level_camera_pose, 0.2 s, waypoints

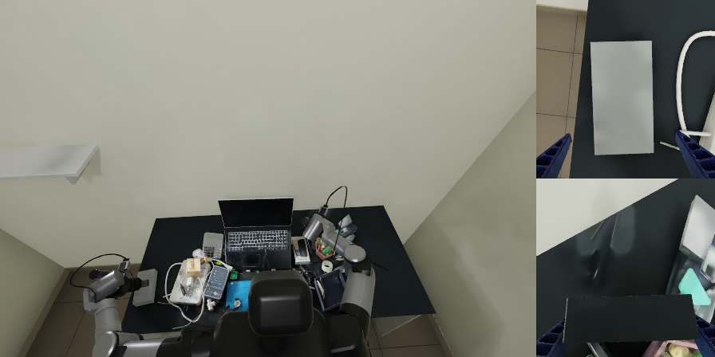R 284 1180 728, 30 75 58, 88 1 -47, 103. L -673 1190 395, -8 93 36, 98 0 20, 103. Camera 1313, -1 73 68, 100 2 0
R571795432530575558588501453103 L332797349492593536598500520103

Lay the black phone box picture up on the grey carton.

R571795432530576557588501453103 L332797349493593537598500520103
